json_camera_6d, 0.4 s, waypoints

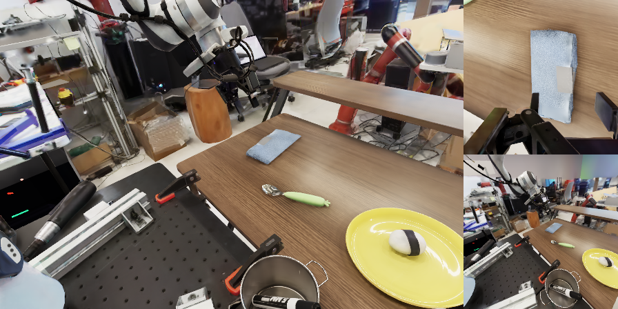R 46 -134 744, 45 87 20, -59 12 80, 61. Camera 419, -15 -83 -54
{"arm": {"position": [0.046, -0.134, 0.744], "rotation": [-0.671, 0.478, -0.566, -0.589, 0.119, 0.799], "gripper": 0.061}}

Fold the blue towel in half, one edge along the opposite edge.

{"arm": {"position": [0.047, -0.134, 0.746], "rotation": [-0.667, 0.481, -0.569, -0.587, 0.131, 0.799], "gripper": 0.060}}
